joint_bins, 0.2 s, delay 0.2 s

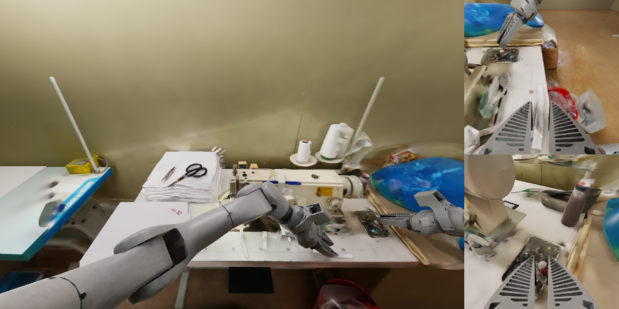R joints -40 -61 -5 -49 25 -10 60, 551 -571 45, 63 33 -71, 46 -89 0, 22. L joints 10 0 62 -69 -4 31 -49, 429 -315 40, -7 -74 -67, -100 9 0, 32. Base. Camera 52 24 664, 85 1 -53, 0 -100 -1

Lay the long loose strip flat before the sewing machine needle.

129 128 128 128 128 128 128 49 128 128 128 129 128 127 128 71 128 128 128
